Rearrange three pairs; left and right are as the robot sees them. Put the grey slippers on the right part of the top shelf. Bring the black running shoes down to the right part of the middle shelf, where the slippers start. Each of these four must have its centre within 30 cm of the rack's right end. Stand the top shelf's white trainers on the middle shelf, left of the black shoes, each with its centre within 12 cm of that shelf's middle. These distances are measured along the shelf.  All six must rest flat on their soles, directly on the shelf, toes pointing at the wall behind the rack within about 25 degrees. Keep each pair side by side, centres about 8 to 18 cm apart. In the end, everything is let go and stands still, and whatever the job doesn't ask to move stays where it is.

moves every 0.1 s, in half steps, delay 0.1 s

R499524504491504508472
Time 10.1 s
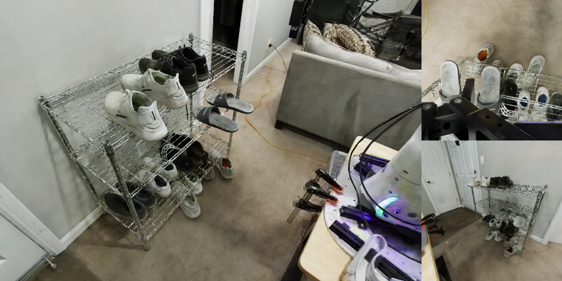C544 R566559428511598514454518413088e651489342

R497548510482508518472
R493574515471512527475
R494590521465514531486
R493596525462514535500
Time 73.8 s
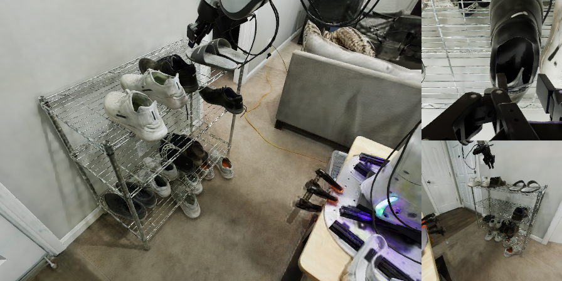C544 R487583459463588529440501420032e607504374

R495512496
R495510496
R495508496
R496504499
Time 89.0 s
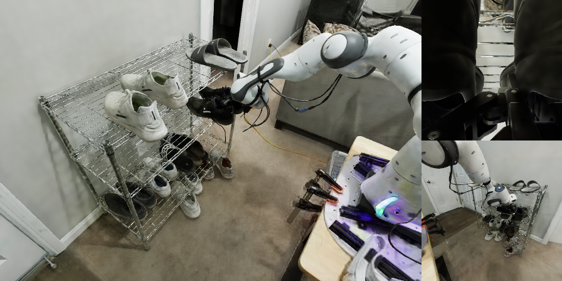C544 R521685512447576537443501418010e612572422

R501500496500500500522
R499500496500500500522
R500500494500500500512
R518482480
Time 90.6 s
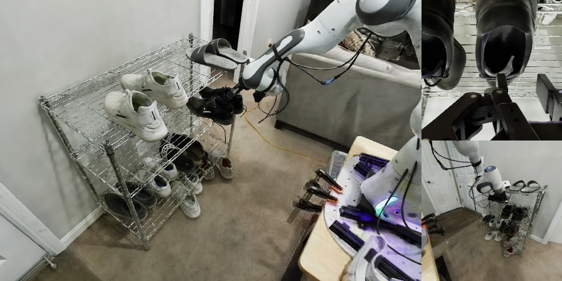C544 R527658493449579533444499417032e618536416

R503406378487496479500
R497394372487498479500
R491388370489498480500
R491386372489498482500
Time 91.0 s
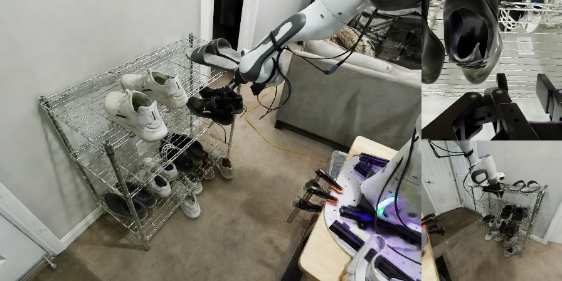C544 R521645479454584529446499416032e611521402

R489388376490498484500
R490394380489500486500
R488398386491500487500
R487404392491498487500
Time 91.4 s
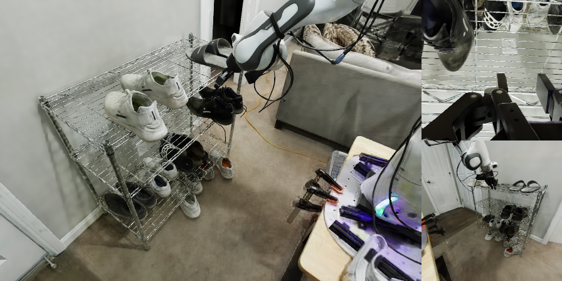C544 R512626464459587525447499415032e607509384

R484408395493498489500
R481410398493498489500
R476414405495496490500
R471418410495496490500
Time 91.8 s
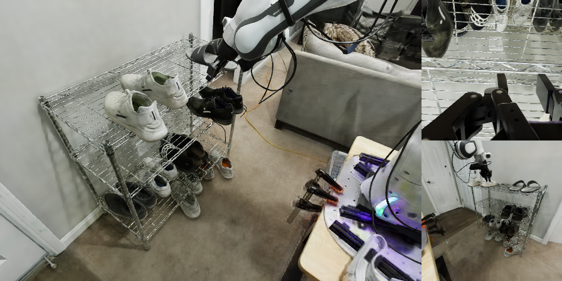C544 R503610450461589523448499415032e609502372

R462424418494496492500
R457428422494496492500
R447436428496496493500
R439440432496496493500
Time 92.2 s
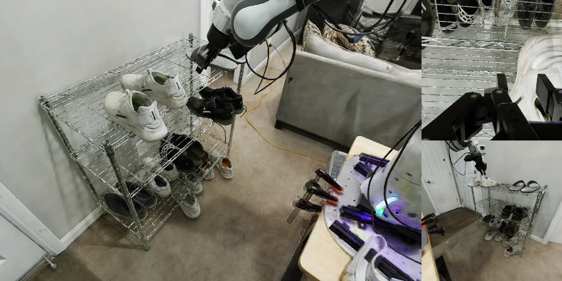C544 R494595438462590521449498414032e611498366

R437452439498496493500
R438466450497496495500
R443480460497496495500
R461500476498496493500
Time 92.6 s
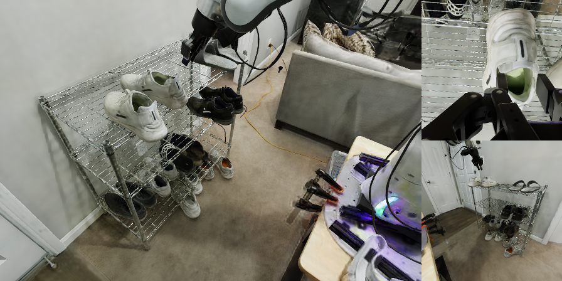C544 R483584428462590520449498414032e610498363

R465510483500496494500
R467514486499496496500
R469514486499496496500
R471514485497496495500
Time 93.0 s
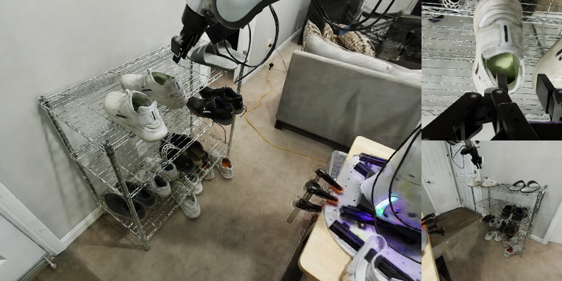C544 R476581426461590521450498414032e607500363

R477514485498496493500
R481514486498496493500
R485516487497496495500
R485516487497496495500
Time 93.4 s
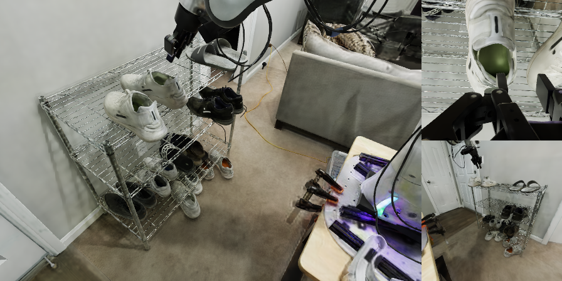C544 R472580424461590521450498413032e604502363

R487516488497496495500
R491518489497496495500
R494518492497496495500
R500520494498496493500
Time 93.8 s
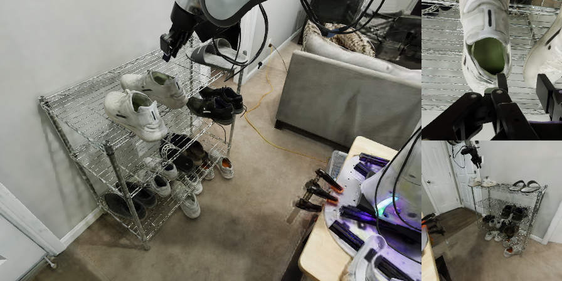C544 R470579423461590521450498413032e603502364

R504522495498496493500
R504522493498496493500
R504522493497496495500
R504518495
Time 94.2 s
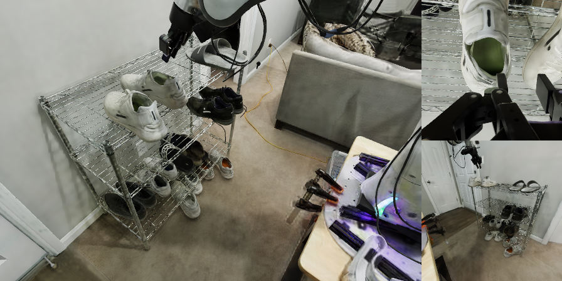C544 R469580423462590520450498413032e602503364

R503512497
R504504501
R505500504
R503498503
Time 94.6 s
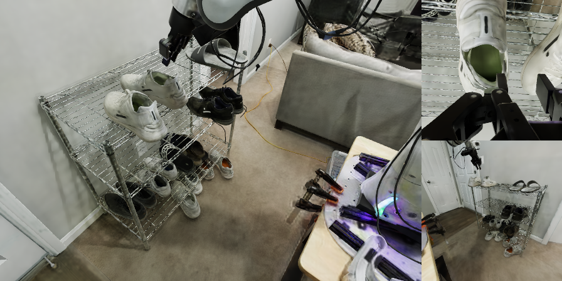C544 R469582422463591519451498413032e602503364

hold
hold
R501498496
hold
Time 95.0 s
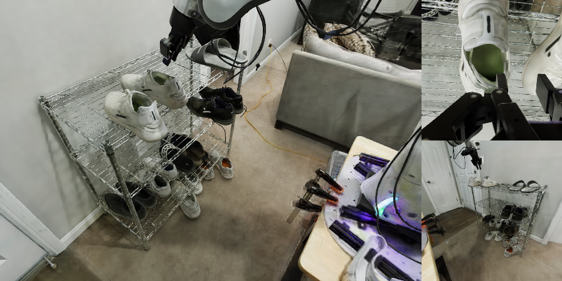C544 R470582423463591519452499413032e602503364

hold
hold
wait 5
R485522508503500505514
R470546518505500512514
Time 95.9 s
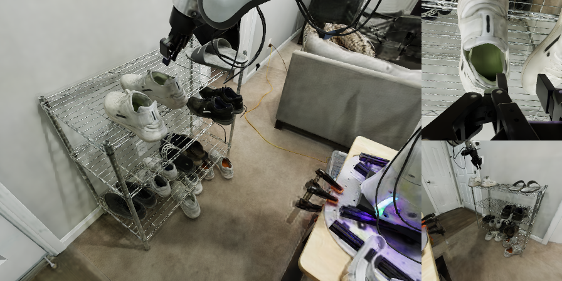C544 R470582423463591519452499412033e602504364

R467552519507500512512
R459572525506500514500
R453582530508500515500
R451578531508500515500
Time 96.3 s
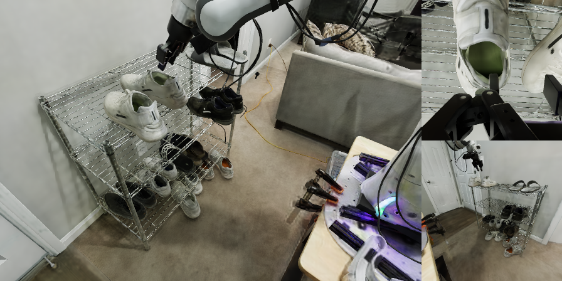C544 R465588424458588521452498412046e599506366

R451580531507500512500
R452574529505500510500
R452564529505500510500
R457542525504500507500
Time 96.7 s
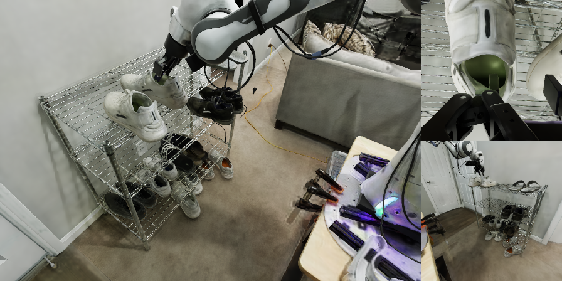C544 R461599427454586522452498412046e593511368

R460536521505500506500
R463530520503500505500
R463530518503500505500
R465530519
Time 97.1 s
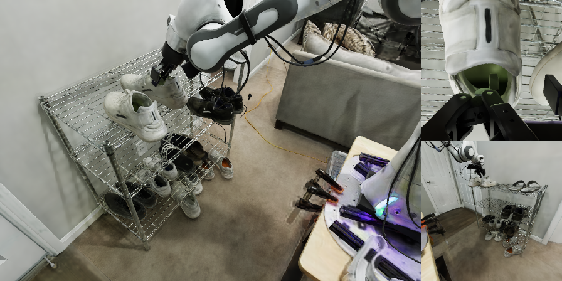C544 R457605429453585523452497412046e589515370

R468528517
R470526516
R471524514
R471524514
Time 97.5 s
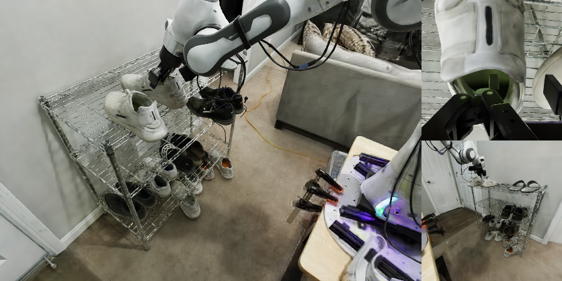C544 R455608431453585523452498412046e587518371

R473522513
R476518511
R478512510
R481510509
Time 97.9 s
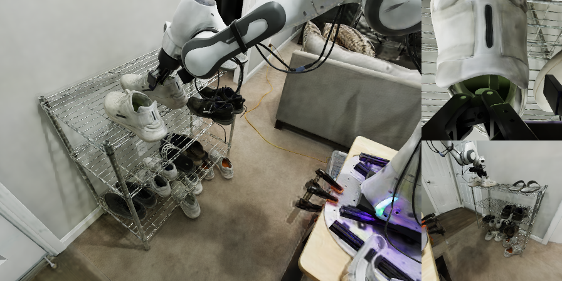C544 R454610431453585523452498412046e586520372

R483508507
R485508508
R488508507
R490506505
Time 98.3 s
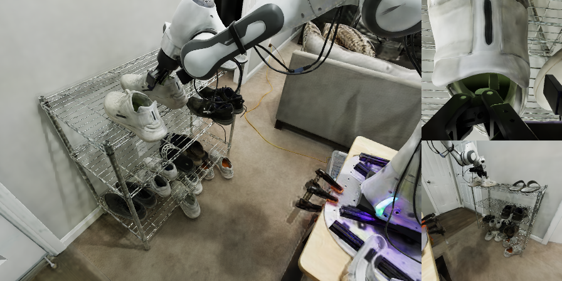C544 R453610432452585524452497412046e585521372

R493504502
hold
hold
R502496499
